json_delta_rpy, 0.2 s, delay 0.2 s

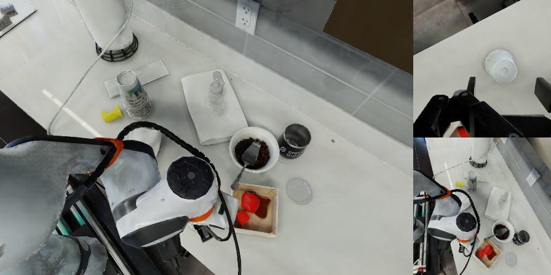R 303 -126 94, -1 0 -100, 27 96 0, 68. Camera 242 -236 820, 29 33 -90, 75 -66 0

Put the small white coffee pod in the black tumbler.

{"arm": {"position": {"x": 0.0, "y": 0.0, "z": -3.3}}}
